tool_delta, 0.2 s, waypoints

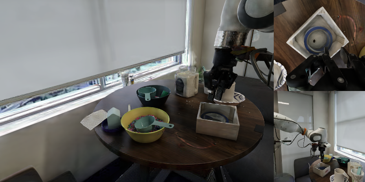R 258 264 536, -18 98 -9, -90 -20 -38, 33. Camera 393, -3 38 92, 100 7 0

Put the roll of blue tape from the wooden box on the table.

R499509524500501491501
